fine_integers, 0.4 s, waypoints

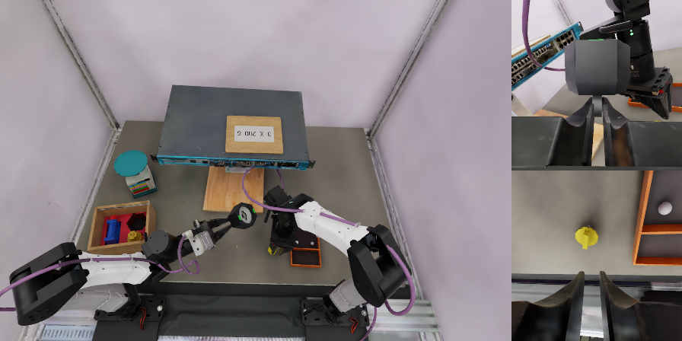R 174 -133 66, 4 11 -99, -14 -98 -11, 19. L 196 2 231, 39 -89 24, -79 -46 -40, 9. Camera -140 -46 964, 57 -1 -82, 2 -100 3
17408,-13282,6632,-30230,2116,-494,1866,19586,175,23115,11636,-11757,19679,899

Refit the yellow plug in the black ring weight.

19668,-12495,5891,-30411,3969,-1052,1898,19584,174,23107,11636,-11761,19678,0
